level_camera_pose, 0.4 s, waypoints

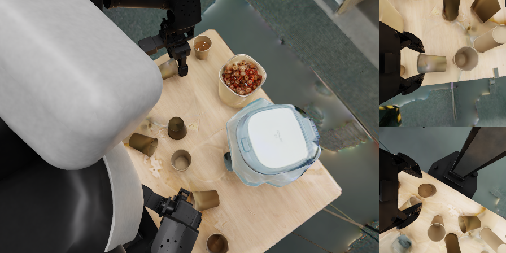R -52 947 21, -12 99 6, 45 0 90, 84. L -50 993 544, -9 100 -3, -43 -1 90, 70. Camera 1041, 0 95 30, 100 0 0
R487737255488599506545500590084 L487748386491600497457499590070

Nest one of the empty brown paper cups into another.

R487737255488599506545500589084 L488727379505599491469510595058
